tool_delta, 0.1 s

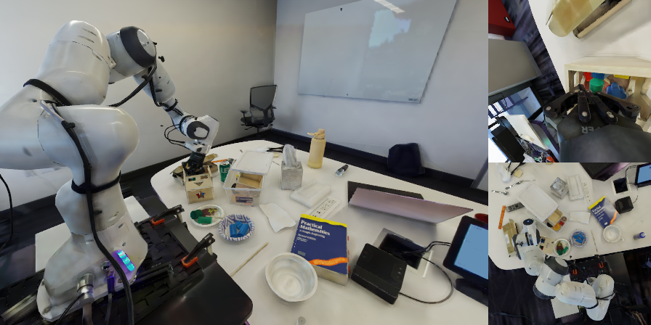R -304 525 891, -43 88 -19, 86 47 22, 0. Camera 631, -1 44 90, 100 2 0

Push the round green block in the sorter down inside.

R493485505500502498500
